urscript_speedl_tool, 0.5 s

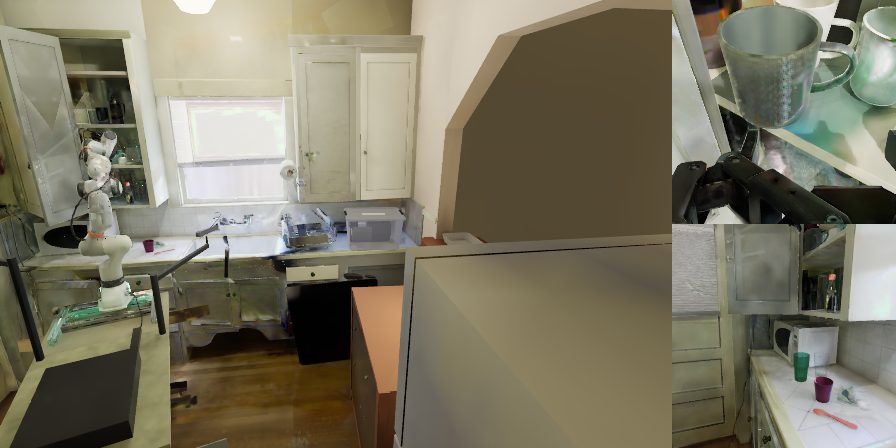R -1631 330 2580, -58 46 67, 76 0 65, 90. Camera 1061, 0 31 95, 100 0 0

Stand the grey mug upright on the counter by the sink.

speedl(in_tool([-0.012, -0.042, 0.051, 0.00, 0.07, 0.00]), a=5)
rq_move(0)
